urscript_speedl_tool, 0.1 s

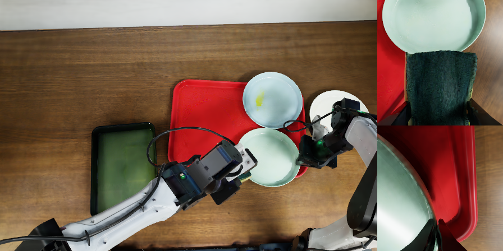R 320 863 225, -27 96 -8, 94 24 -26, 4. L 107 765 161, 52 82 23, 54 -11 -83, 39. Camera 898, 0 93 36, 100 0 0

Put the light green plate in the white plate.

speedl(in_tool([0.033, -0.037, -0.096, 0.03, 0.04, -0.01]), a=5) # right
rq_move(255) # right
speedl(in_tool([-0.001, 0.004, -0.003, -0.03, 0.01, 0.00]), a=5) # left
rq_move(178) # left
